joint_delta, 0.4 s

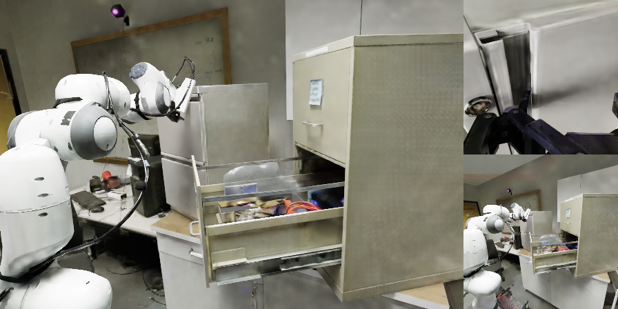R joints 19 6 1 -90 -12 159 -63, 735 266 581, 86 24 -46, -49 11 -87, 83. Camera -174 -568 662, 81 54 -24, 54 -84 -6

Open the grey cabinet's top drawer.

R500505498501500497500500
